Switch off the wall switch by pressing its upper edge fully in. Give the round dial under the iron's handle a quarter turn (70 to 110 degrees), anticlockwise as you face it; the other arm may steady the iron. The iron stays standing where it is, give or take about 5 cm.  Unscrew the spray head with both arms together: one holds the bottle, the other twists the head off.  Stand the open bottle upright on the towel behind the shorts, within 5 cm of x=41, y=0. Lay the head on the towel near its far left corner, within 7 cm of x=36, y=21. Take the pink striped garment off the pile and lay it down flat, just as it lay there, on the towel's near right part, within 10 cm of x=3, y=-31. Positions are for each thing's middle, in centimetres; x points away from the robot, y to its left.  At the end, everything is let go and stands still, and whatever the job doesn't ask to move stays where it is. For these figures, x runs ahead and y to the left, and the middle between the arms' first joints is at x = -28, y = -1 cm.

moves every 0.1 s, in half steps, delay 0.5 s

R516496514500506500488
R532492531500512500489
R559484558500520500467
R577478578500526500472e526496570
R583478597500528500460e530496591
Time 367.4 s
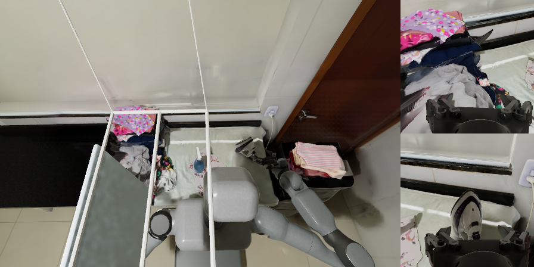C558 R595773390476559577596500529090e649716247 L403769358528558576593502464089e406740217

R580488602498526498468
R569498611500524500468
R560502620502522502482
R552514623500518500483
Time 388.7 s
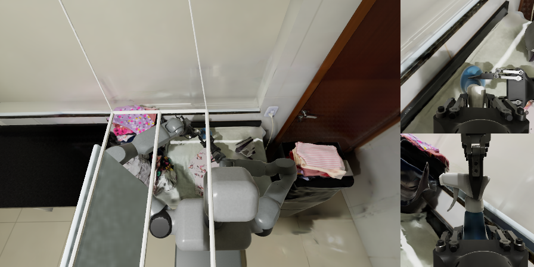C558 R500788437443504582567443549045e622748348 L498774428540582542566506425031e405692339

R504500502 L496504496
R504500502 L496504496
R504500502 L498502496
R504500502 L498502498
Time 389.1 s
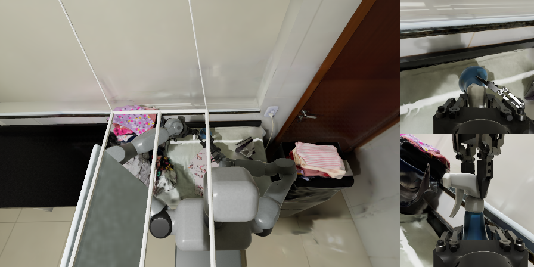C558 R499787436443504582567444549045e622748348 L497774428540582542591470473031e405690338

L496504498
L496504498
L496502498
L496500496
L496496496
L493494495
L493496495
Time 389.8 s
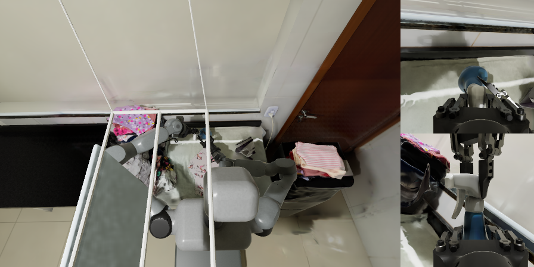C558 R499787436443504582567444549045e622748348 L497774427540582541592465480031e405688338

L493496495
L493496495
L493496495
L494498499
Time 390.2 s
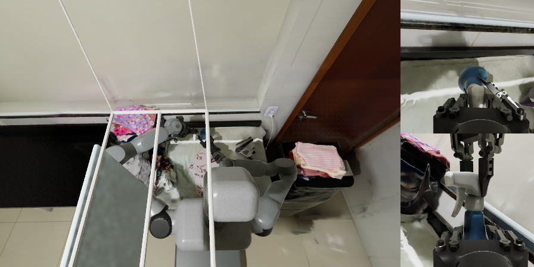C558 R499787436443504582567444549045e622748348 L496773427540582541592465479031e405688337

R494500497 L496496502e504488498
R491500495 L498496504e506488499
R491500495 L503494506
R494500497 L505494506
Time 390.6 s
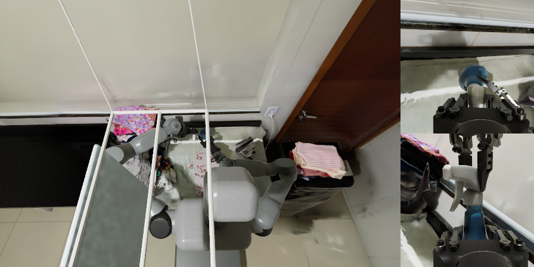C558 R500787437443504582567443548045e622748348 L496772426540582540592465479031e404687336

R496500496 L503496506
L502496504
L500498502
hold
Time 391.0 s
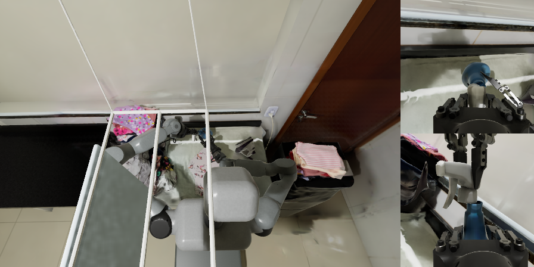C558 R500787437444504583567443548045e623748347 L495773425540583540592466480031e404686336

L491482493
L484464484
L474466483505508511490
R502504502 L468478483510516521490
R505504511495504507490 L461514494516526538490
R508506521489506511490 L457542507520534552490e540458514
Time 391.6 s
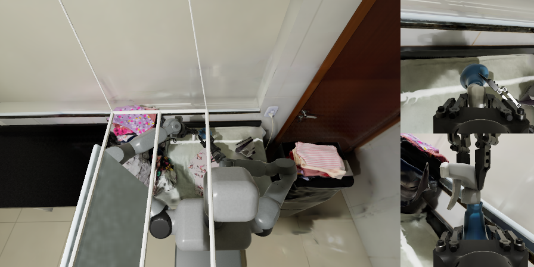C558 R499787437443503582567444549045e622748348 L495772425540582540592466480031e404686335

R512506531482506518490 L462558506520538556490e557448522
R512506537478506523490 L457556509523538558490
R515502541479508525490 L457562509520538556490
R515504541479508525490 L461566510518538556490e568470535
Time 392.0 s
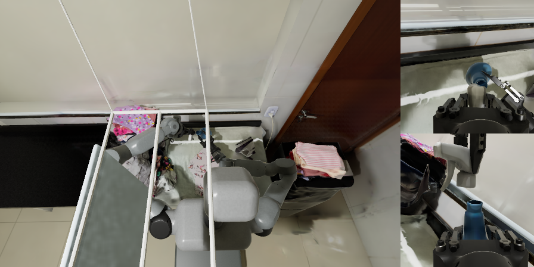C558 R499787437443503582568445549045e622749348 L488767423533584542593479470031e403682332

R513504541479508525490 L462580520518534554490e586474547
R513506541479508525490 L459584531518534552490
R512504539478508523490 L456598541516530549490
R512504537478506523490 L459606551515528545490e589546572
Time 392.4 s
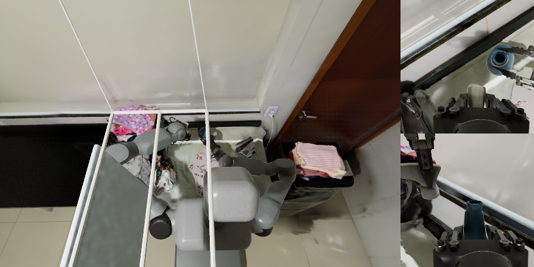C558 R501788443446507584576462552045e622750347 L479778426510585552581523446031e413675336

R509506527486504518490 L465598550514526539490e582556565
R508512519491504511490 L463586548512522537490
R503520508494502505490 L472570535509514525490
R498520504 L485554524506508515490
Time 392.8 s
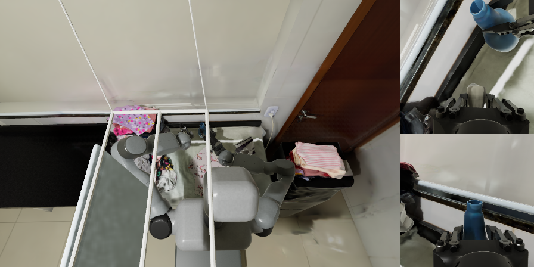C558 R504789451450511586584485552045e621752347 L472794433493577564549559435031e428675346

R498524502 L490544515503504508490
R500528500498500502490 L497540508e496544515
R500530498 L496536502e489540509
R500528498 L498532500
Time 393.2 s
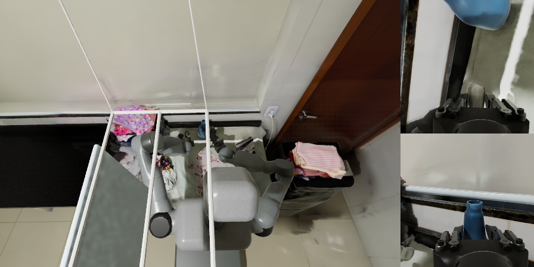C558 R506790456451514586587499550045e620753347 L465813442485567573519574436031e442686358

R500518498 L500516502
R500510500 L500502504
R498506500
R498506498
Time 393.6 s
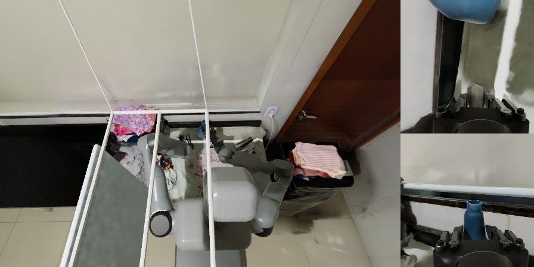C558 R506793456451514586587500549045e619755347 L464822445484565574512576436031e444694362

R500506498
R500506498
R500504498
R500504500
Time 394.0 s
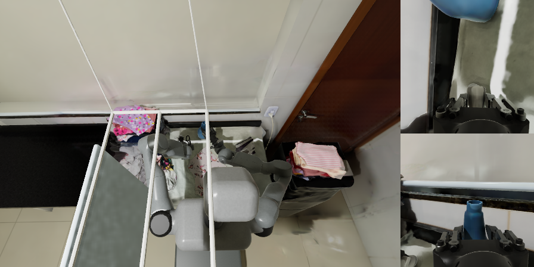C558 R506796456451514586587500549045e618756347 L463825445484564575513576437031e444698363

R500504500
R500504498
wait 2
R500502500500500498532 L500502498500500502519
R500502500500500498532 L500502498500500502519
R502502500500500500528 L500500500500500500516
R500498500500500500511 L498496504502500500505
L498496502
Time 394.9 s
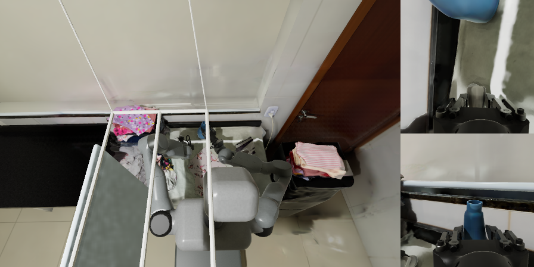C558 R505796456451514586587500549045e618756347 L464825445484565575513576437031e444698363

L498496502
hold
hold
hold
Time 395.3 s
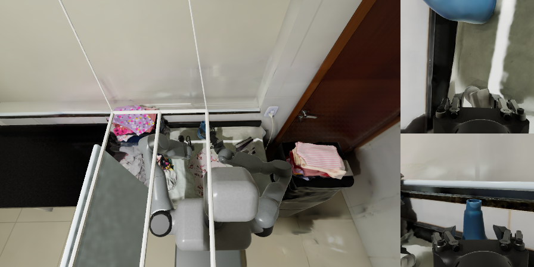C558 R505796456451514586587500549074e618756347 L464825445484565574512576436048e444698363

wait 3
R512494483 L504486483
R522488463 L506472467
R537484439 L513464452
R548482422 L514458446
R557484413494498497500 L522458443499502494500
R562482410491498495500 L528460446499502490500
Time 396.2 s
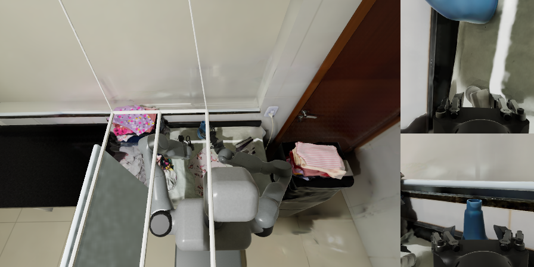C558 R506796456451514586587500549076e619756346 L464824445484564575512577437048e443697363

R578472405489498493500 L548458440500504478491
R587470398485496492500 L567452438502508468491
R595466399485496490500 L587450430503510455482
R600466402485496490500 L602448424504510447486
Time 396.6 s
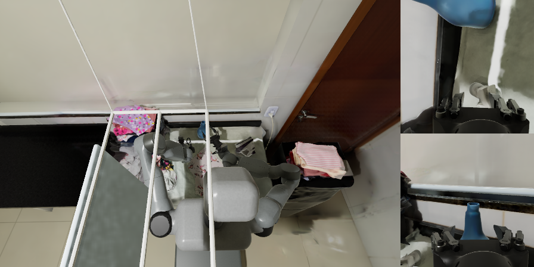C558 R512792443451515586587500550076e629752339 L466816436484564575513577438048e440690359

R607468409485498490500 L608458425502510449481
R614472419487500489500 L613468427503510453487
R623474432489502489500 L617484432501510460488
R632480441487502489500 L619500432500508464494
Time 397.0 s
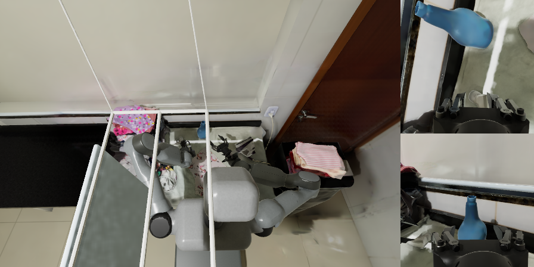C558 R526787423449526582585500553076e644741323 L477806425499564577525574438039e432683354

R641482452489504489500 L624510438501508470493e521588546
R648484459489506489500 L628520437499508472495e536600550
R651490463489506489500 L628522439499506472495
R655490466489506489500 L628522443501506474500
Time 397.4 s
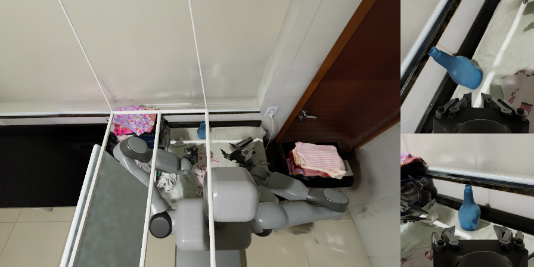C558 R545782404448539576583501556076e656725295 L499797411526556579546564439018e423686350

R641500482489506489505 L627522445501506474500
R627506498491508489505 L625524448501506474500e559630522
R580524527491508491500 L618528473501504476493e548628511
R542538552493510493500 L608536496500502478493
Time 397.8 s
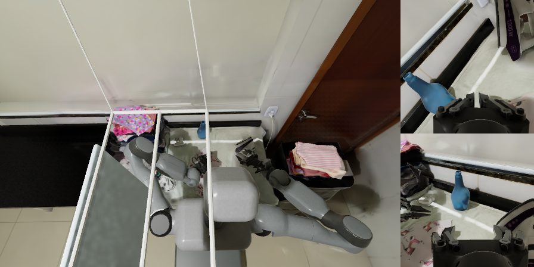C558 R569780392449549570582502558076e655712265 L524798399542547578556554437010e428702358

R507534547496504498500 L595538538500502482500
R500528532496502500500 L584546563500502486500
R502518516 L561538576503498490500e536546496
R498508504 L550536569501500494500e530540495
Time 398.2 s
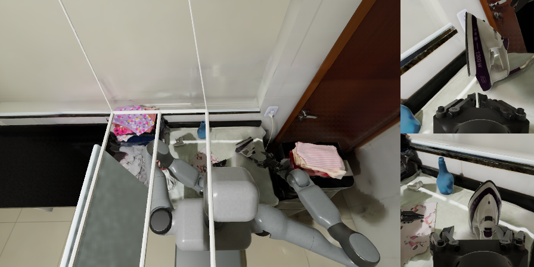C558 R594781389455558568584500555080e650708252 L550802389554536576562544435004e442723365

R500504500 L534526551
R502504500 L522516536502498496500
R502504500 L514510515
L505508506
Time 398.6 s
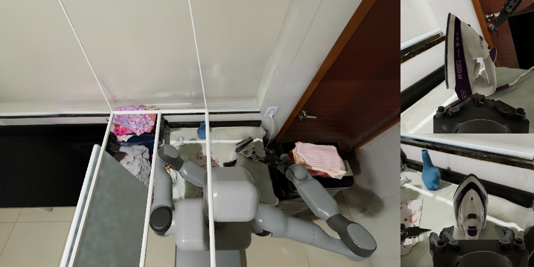C558 R598786397459561568586500551080e653710260 L569809395560529575566536434000e453737366

hold
L504502498
L504502498
L504502498
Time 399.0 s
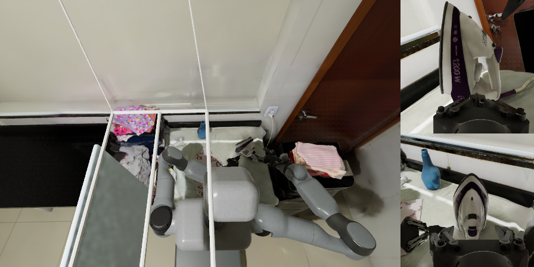C558 R597787397459561568586500551080e654711261 L575813404560526575567534434000e457742365

hold
hold
hold
R493510513
R485522524
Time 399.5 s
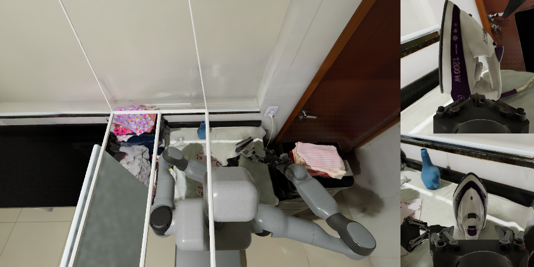C558 R598787397459562568586500551080e654711261 L575814405560526575567534434000e458743365

R476532533500498500496
R472536537
R472536539500498500494
R472534535
R477528527
R482520522
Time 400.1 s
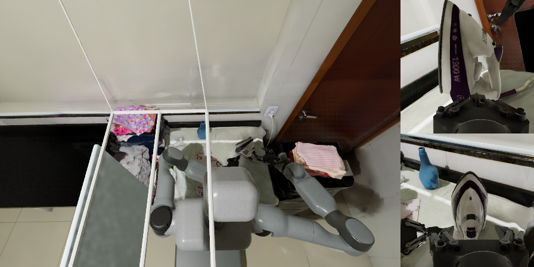C558 R596790400460562568586500551080e655712265 L576814405560526575567534434000e458743365

R491510513
R496504504
hold
hold
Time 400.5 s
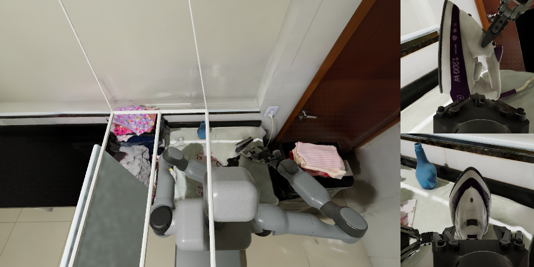C558 R592797407459562567586500552074e657716276 L576814405560526575567534434000e458743365

hold
R502498502500500500460
R500498500500500500460
R500498500500500500460
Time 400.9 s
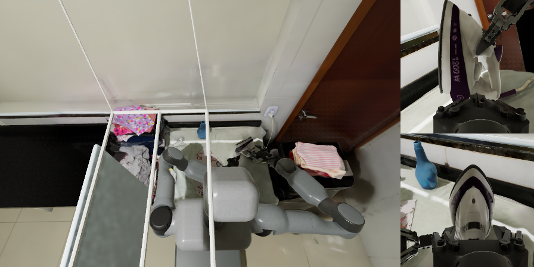C558 R590799409459562567585501552074e657718279 L576814405560526575567534434000e458743365

R502498502500500500460
R500498502500500500460
R500500500500500500460
R502500500
R502500500
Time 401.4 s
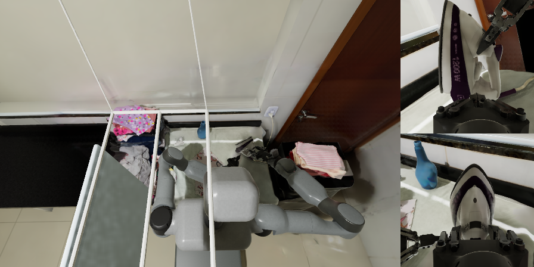C558 R590799409459562567585501552052e657718279 L576814405560526575567534434000e458743365

R500500500
hold
L511484507496506502500
L523470511492512505500
L527452523492516505500
L529456523491518505500
L523466524494516503500
L519476522496514502500
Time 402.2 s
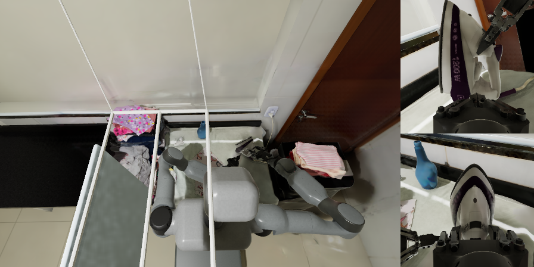C558 R590799409459562567585501552052e657718279 L576814405561527574566533433000e457742365

L508490517496506504500
L504490516e496506498
L502496504e496512498
hold
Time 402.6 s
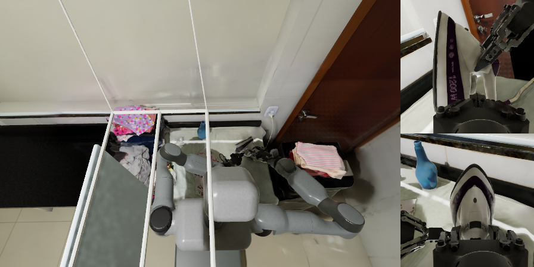C558 R590799409459562567585501552052e657718279 L583807407569535564556530423000e456733367

L496500502
hold
hold
hold
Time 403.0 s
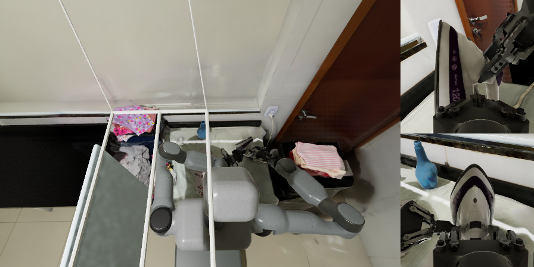C558 R590799409459562567585501552052e657718279 L585805409571537560552529420000e455731367

L502502504
L504504504
L504504504
L504504502
L504504502
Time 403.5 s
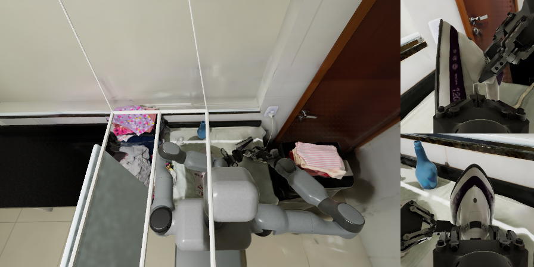C558 R590799409459562567585501552052e657718279 L585805410571537560552529420000e455731367

L506504501
L506504501
L504502502
L500500500
hold
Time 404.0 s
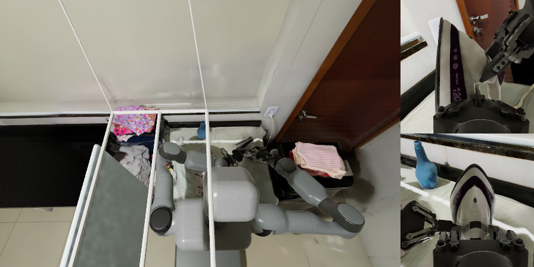C558 R590799409459562567585501552052e657718279 L585805411571537560553530420000e455732367

hold
hold
L500506500
L500510500
